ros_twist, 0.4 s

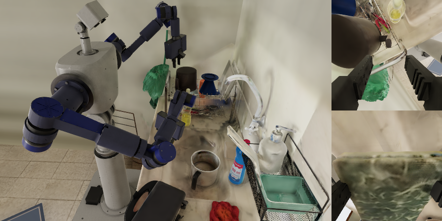R 342 -16 78, -18 -4 -98, 87 -47 -14, 68. L 373 293 390, 6 8 -99, -52 -85 -10, 36. Camera 428 -862 857, -8 82 -56, 99 10 0

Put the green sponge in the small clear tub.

right_twist: {linear: {x: 0.107, y: -0.002, z: 0.165}, angular: {x: 0.44, y: -0.24, z: -0.07}}
right_gripper: {position: 0.057}
left_twist: {linear: {x: 0.000, y: 0.000, z: 0.000}, angular: {x: 0.00, y: 0.00, z: 0.00}}
left_gripper: {position: 0.037}
